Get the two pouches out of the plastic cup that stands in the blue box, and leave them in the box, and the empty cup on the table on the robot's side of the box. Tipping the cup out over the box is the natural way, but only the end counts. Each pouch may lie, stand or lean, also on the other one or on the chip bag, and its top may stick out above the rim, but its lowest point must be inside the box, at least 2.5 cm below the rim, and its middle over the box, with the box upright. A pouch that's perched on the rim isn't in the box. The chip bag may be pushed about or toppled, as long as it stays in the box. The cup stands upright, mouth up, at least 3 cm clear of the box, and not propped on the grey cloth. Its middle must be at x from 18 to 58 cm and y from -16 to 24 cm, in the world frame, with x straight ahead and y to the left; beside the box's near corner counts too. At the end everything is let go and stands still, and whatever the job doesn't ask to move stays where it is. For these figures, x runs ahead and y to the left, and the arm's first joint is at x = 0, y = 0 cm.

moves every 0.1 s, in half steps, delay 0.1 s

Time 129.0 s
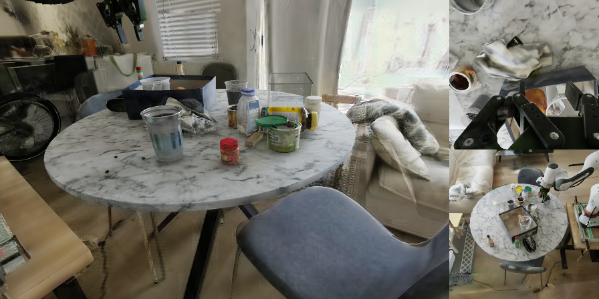C527 R434504426510599513406505535055e358400328

R466536576534474500495
R469536574533474498489
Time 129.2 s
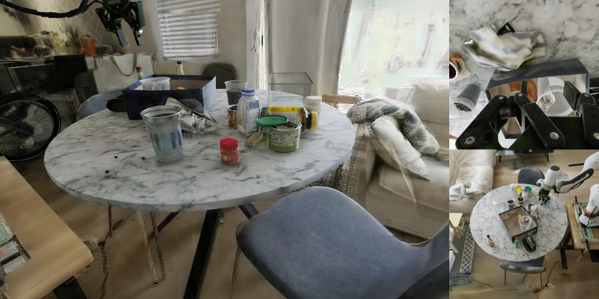C527 R432505430510597520405503530052e359400328

R474536570533474498494
R476534569533476498489
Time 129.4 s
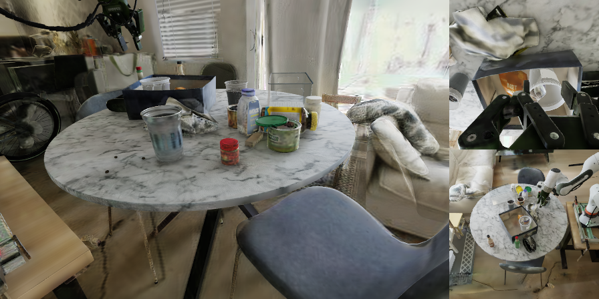C527 R429508436508595529403501524046e360400329

R477534568532476497495
R479534567532476497491
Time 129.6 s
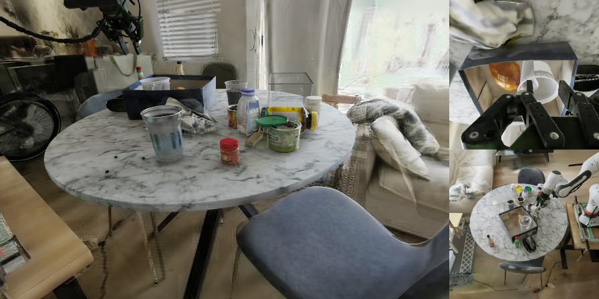C527 R426511443505592540402498517038e362400331

R480534568531474495495
R480534568531474495492
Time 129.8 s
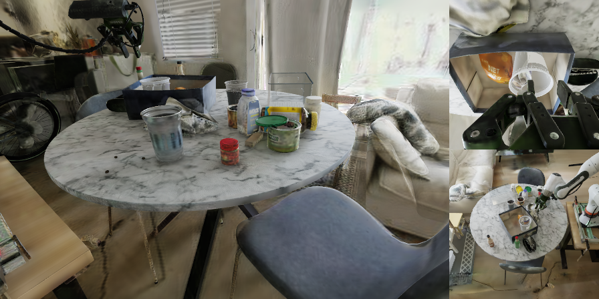C527 R424513446503589546401497513035e364401334

R484532570530476493500
R490528571527476493500
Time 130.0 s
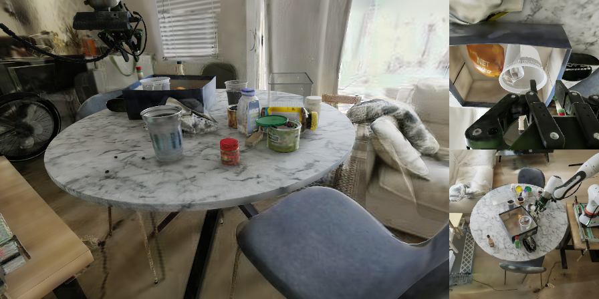C527 R421517451499584554400496505030e365401338

R496522570524480493500
R501518563521482492500
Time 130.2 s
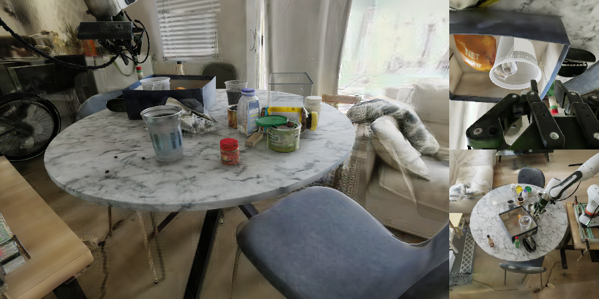C527 R419519456497580559400497499030e366402342

R505510548515488494500
R503506542515488497500
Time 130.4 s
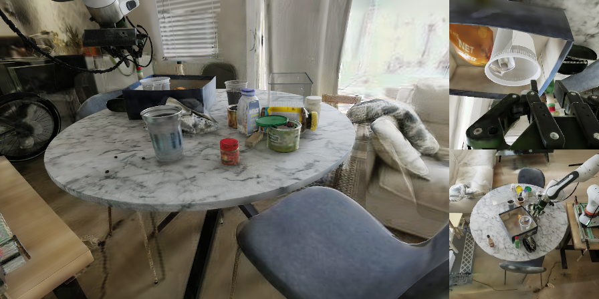C527 R419520458497579562400498497030e367402345

R502502538513490498500
R500502537513490498500
